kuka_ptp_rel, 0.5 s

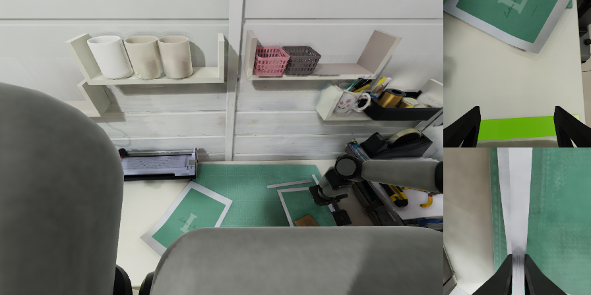R joints -42 65 -74 -101 -86 -36 -55, 374 -354 49, 15 -45 -88, -5 89 -46, 9. L joints -55 99 -74 -85 29 -42 -72, 298 428 270, -2 -54 -84, -100 2 1, 60. Torso joints 702. Base. Camera 62 60 656, 70 -1 -71, -1 -100 0

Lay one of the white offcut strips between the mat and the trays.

R: PTP_REL {A1 3.33, A2 0.31, A3 4.68, A4 14.78, A5 -9.63, A6 -0.57, A7 10.49}
R: GRIP(0.0)
L: GRIP(60.3)
